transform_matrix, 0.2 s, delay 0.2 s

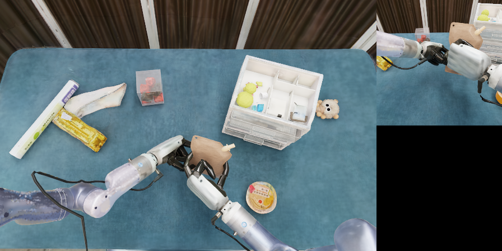R 410 -74 149, 80 -17 -58, 23 97 2, 87, tips -29 83 132, -38 154 138, -37 82 86, -50 86 73, -62 84 60. L 403 -39 107, -36 -88 -30, 92 -27 -28, 12, tips 1 100 107, 21 116 138, 25 85 86, 40 87 72, 54 84 62. Camera 232 -14 857, 36 0 -93, 4 -100 1
right matrix: -0.561 0.228 0.796 0.410 0.150 0.973 -0.174 -0.074 -0.814 0.022 -0.580 0.149; gripper: 0.087; thumb: -0.029 0.083 0.132; index: -0.038 0.154 0.138; middle: -0.037 0.082 0.086; ring: -0.050 0.086 0.073; little: -0.062 0.084 0.060
left matrix: -0.166 0.920 -0.355 0.403 0.377 -0.274 -0.885 -0.039 -0.911 -0.280 -0.302 0.107; gripper: 0.012; thumb: 0.001 0.100 0.107; index: 0.021 0.116 0.138; middle: 0.025 0.085 0.086; ring: 0.040 0.087 0.072; little: 0.054 0.084 0.062

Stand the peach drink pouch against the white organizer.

right matrix: -0.563 0.231 0.793 0.410 0.153 0.973 -0.174 -0.075 -0.812 0.023 -0.583 0.150; gripper: 0.042
left matrix: -0.166 0.920 -0.355 0.403 0.377 -0.273 -0.885 -0.038 -0.911 -0.281 -0.302 0.107; gripper: 0.046; thumb: 0.004 0.095 0.118; index: 0.022 0.128 0.141
